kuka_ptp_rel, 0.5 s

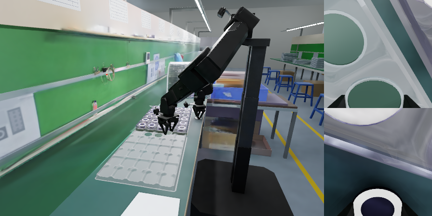R joints -27 12 97 -96 -50 -68 64, 192 0 14, 0 1 -100, 39 -92 -1, 38. L joints 36 -55 -82 87 65 9 -53, 323 341 43, 0 0 -100, -49 -87 0, 45. Camera 113 1248 472, 25 -92 -31, -97 -26 0

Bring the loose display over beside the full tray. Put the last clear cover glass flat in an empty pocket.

R: PTP_REL {A1 -0.01, A2 -0.04, A3 0.00, A4 -0.03, A5 0.06, A6 -0.02, A7 0.07}
R: GRIP(34.3)
L: PTP_REL {A1 -0.12, A2 0.05, A3 0.20, A4 0.03, A5 -0.07, A6 0.02, A7 -0.08}
L: GRIP(41.7)
